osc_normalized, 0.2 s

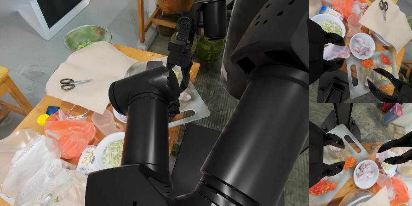R 244 -38 72, 6 45 -89, 99 -10 1, 52. L 271 148 95, 29 -26 -92, -85 -51 -12, 45. Camera 115 524 715, 21 -58 -78, -94 -34 0

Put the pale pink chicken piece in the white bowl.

[-0.168, -0.150, -0.068, 0.007, -0.001, -0.003, -0.25, 0.000, 0.000, 0.000, 0.000, 0.000, 0.000, 0.22]
